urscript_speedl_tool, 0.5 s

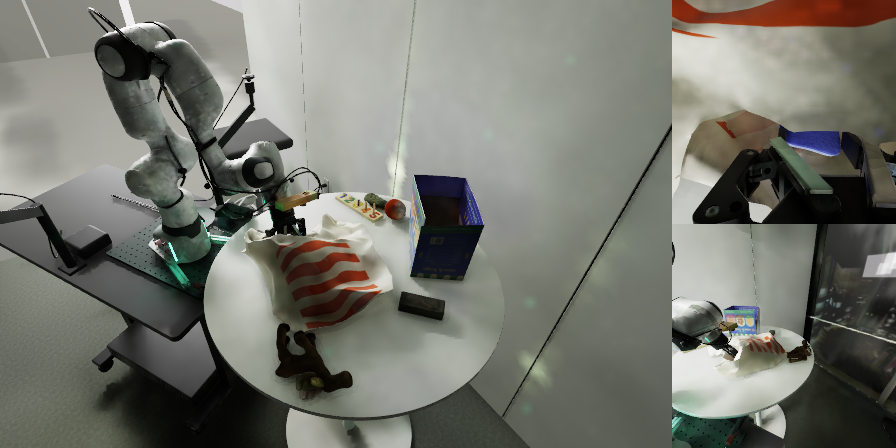R -139 803 882, 22 87 -44, -70 -18 -69, 60. Camera 857, 0 62 79, 100 0 0

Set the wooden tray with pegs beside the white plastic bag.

speedl(in_tool([0.001, 0.000, 0.000, 0.00, 0.01, 0.00]), a=5)
rq_move(42)
